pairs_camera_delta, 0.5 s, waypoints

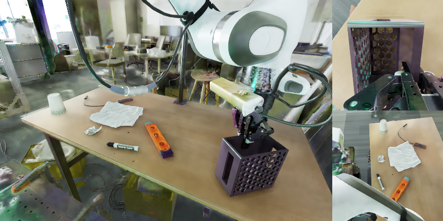R 217 91 461, -2 90 45, -24 -44 87, 12. Camera 401, 2 -89 -45

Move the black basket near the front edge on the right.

position x=-100 y=-40 z=+30 rotation rx=+0.3 ry=+0.7 rz=+0.8 grip=-11
